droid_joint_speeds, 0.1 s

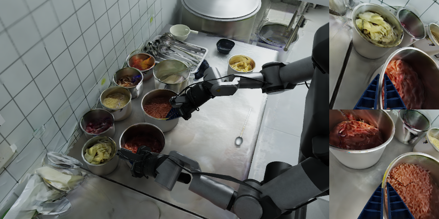R joints -48 -18 27 -73 148 -52 70, 578 -3 113, 59 42 -69, 73 -63 25, 6. L joints -41 31 -8 -62 -132 -42 -105, 637 255 115, 76 -22 -61, 8 -90 42, 8. Camera 283 727 1109, 25 -59 -76, -92 -39 0

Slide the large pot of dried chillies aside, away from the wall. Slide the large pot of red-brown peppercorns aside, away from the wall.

[0.34, -0.03, 0.17, -0.71, 0.18, -0.25, 0.14, 1.00, 0.09, 0.30, 0.14, 0.25, 0.98, -0.13, 1.05, 0.99]
